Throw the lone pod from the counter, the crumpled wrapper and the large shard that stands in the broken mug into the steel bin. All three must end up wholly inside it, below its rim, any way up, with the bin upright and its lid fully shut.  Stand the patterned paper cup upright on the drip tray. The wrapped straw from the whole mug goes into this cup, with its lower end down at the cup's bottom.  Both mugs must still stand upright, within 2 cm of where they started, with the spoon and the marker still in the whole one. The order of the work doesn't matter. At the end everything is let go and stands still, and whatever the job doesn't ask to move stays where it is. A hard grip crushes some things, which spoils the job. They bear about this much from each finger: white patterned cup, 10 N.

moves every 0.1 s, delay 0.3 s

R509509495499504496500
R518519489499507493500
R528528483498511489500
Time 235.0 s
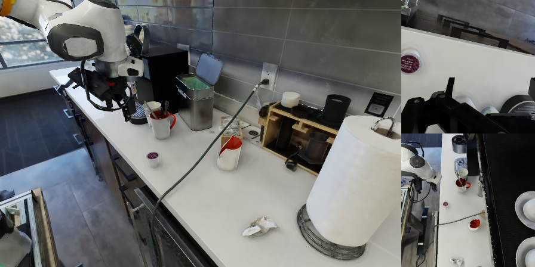C534 R428588405483596521420474554088e355489311

R533534479497513487500
R530531480496513487500
R528530481496512488500
R526526484497511488500
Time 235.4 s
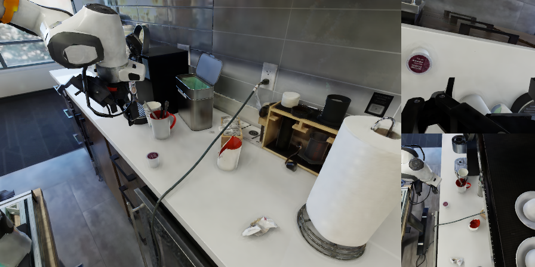C534 R434594402492597522423480560088e356489312

R525523485497511489500
R522520487498509490500
R519516489498508492500
R516513491498507493500
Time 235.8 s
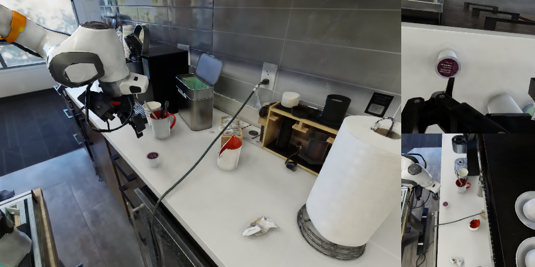C534 R441603397504598519428490569088e356489314

R514511493498506494500
R512509494499505494500
R511508495499504495500
R510507494499504495500
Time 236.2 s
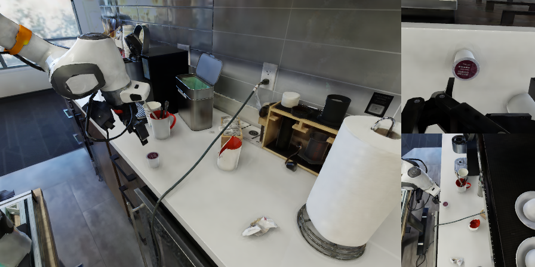C534 R446607394511598517432495573088e357489316

R510507494499504495500
R509506495499504495500
R507505496499503496500
R505503498499502497500
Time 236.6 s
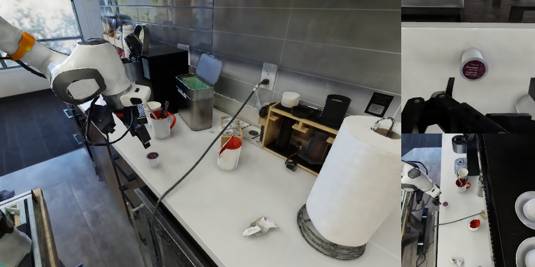C534 R448609393515597517434497575088e358489318

R504501499
R504500499
R504500499
R504500499
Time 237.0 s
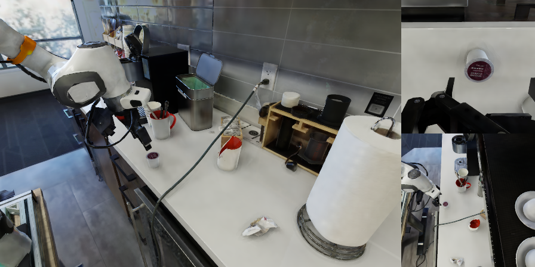C534 R449610392516597516435499576088e358489318

R503500499
hold
hold
hold
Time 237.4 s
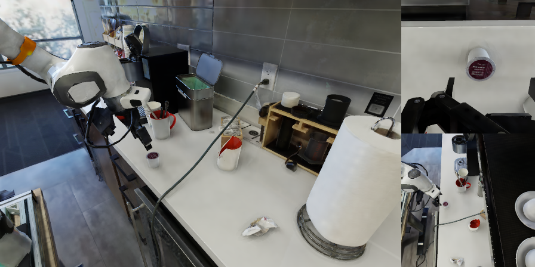C534 R450610392518597515436500577088e358489319

hold
hold
R504514502
R508527504
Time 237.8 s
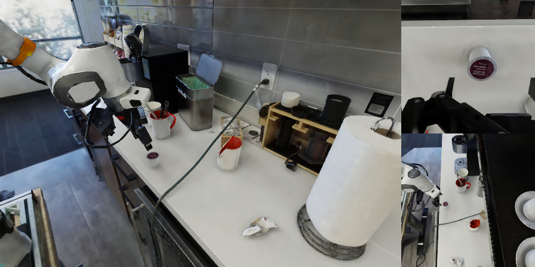C534 R450610392519597515436500577088e359489320

R510534505
R510536506
R510532506
R510526506
R511520506
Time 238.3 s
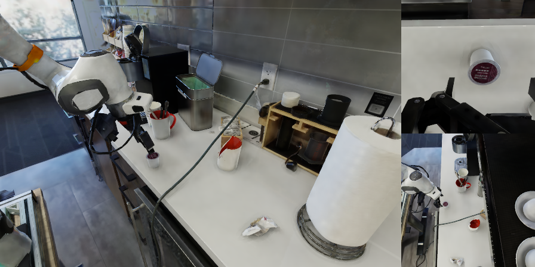C534 R451618393519597516436500577088e364489323

R511515506
R510512505500501500500
R509508504
R508507504
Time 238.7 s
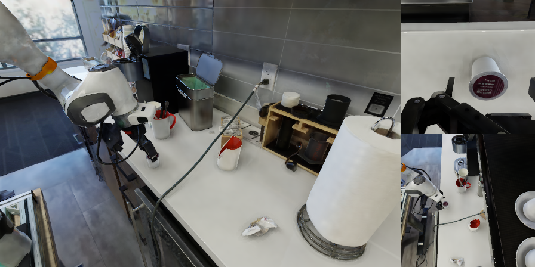C534 R453625394519597515436500577088e371490328

R507507504
R507508504
R506507504
R506505503499500501460
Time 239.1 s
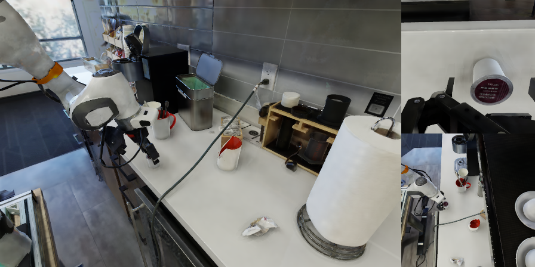C534 R454628394519597515437500578088e374490330

R506502503499500501460
R506500503500500500460
R505499502500500500460
R504499501500500500460
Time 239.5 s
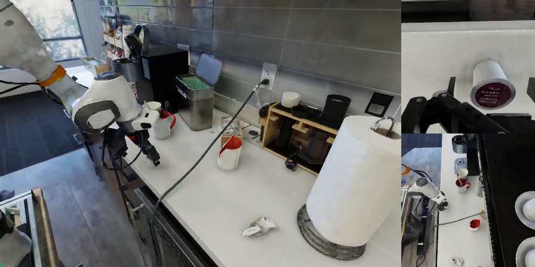C534 R454630395519597515437500578075e375491332

R504500501500500500460
R503500500499500500460
R501501500499500501460
R500501499499500501460
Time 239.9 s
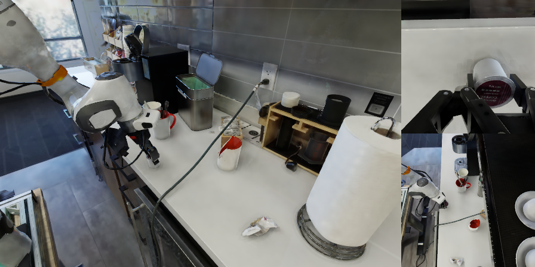C534 R455630395519597515437500578045e376491332

R499501499500500501460
R499501498
R498501498
R498501498
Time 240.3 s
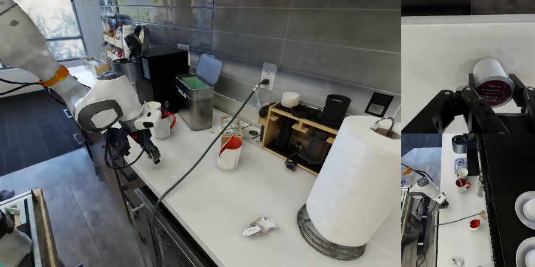C534 R456630396519597515437500578045e376491332

R498500498
R498500498
R498500499
R498500499
R498500499
R498500499
R498500499
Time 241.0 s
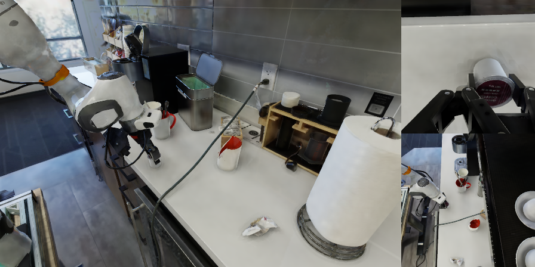C534 R456630396519597515437500578045e376491332

hold
hold
R499481499
R499463498
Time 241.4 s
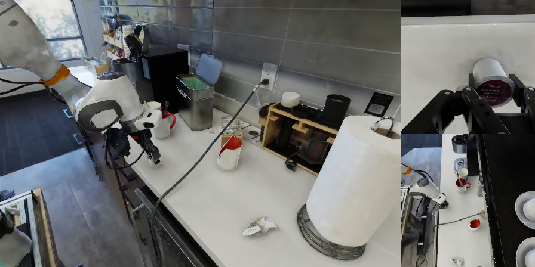C534 R456630395519597515437500578045e376491332

R501439499
R504419502
R505408504502500497490
R504430504502500497490
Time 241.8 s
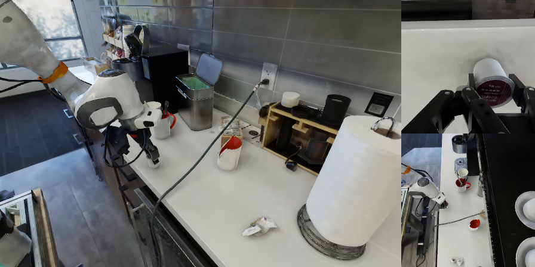C534 R455625394516598513437500578045e372490329

R504432505502500497490
R507434514503501497490
R512428523505501497490
R518428539507502496490
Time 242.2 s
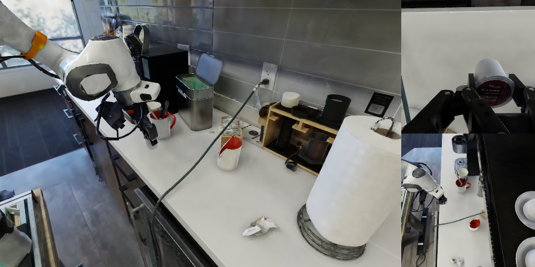C534 R456603394517598514437500577045e361489320

R522433550508503496490
R523450554508503496490
R522465555508504496490
R523478555507505497490
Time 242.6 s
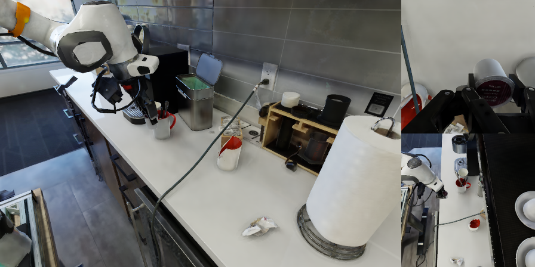C534 R458584402519596520436497577045e357489317

R520487545506505498490
R523489547507505497490
R525489550508505496490
R526488555509505495490
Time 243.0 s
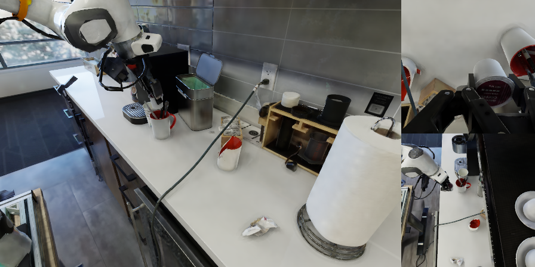C534 R462575414521594525437494577045e360489320

R522490548508505496490
R522490550508505496490
R523489552508505496490
R525487556509505496490
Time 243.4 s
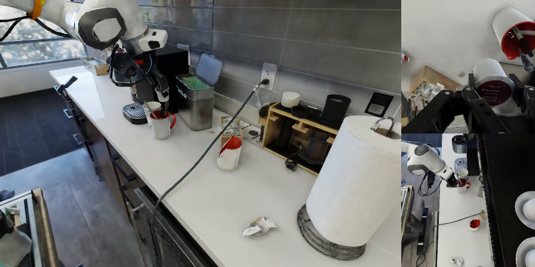C534 R466573425524592530438491578045e365489325

R522489549508504496490
R523490550508504496490
R523490552509505496490
R525488556510505495490
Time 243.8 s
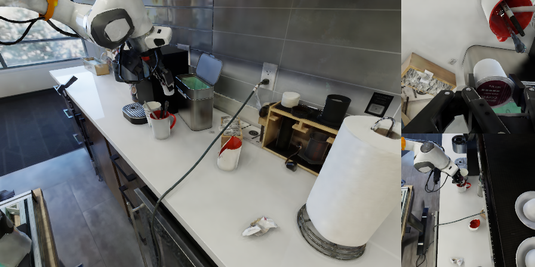C534 R470571437526590535439487579045e371490331

R522489548508505496490
R522491549507504496490
R524491551506504496490
R526491556507504495490
